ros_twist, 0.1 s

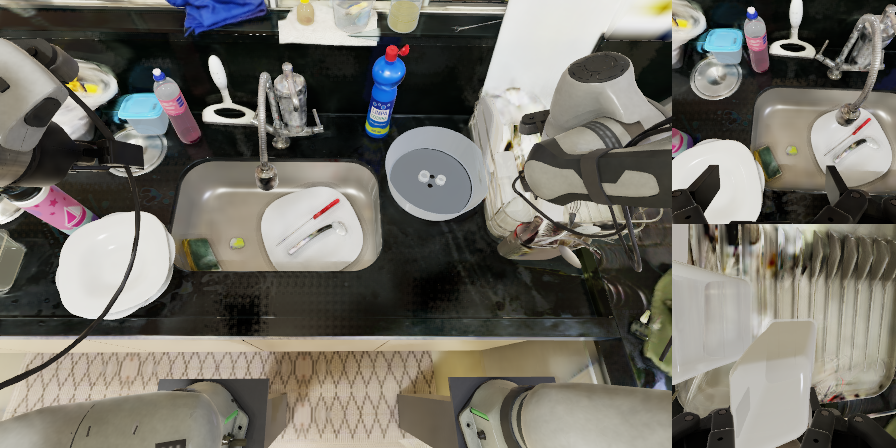R 449 -440 294, -2 -37 -93, -1 -93 37, 51. L 352 363 536, 48 -2 -88, 3 -100 4, 88. Camera 67 56 953, 42 -3 -91, -1 -100 2

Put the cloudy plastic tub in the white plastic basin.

right_twist: {linear: {x: 0.008, y: 0.008, z: 0.083}, angular: {x: 0.04, y: -0.02, z: 0.00}}
right_gripper: {position: 0.012}
left_twist: {linear: {x: 0.000, y: 0.000, z: 0.000}, angular: {x: 0.00, y: 0.00, z: 0.00}}
left_gripper: {position: 0.088}
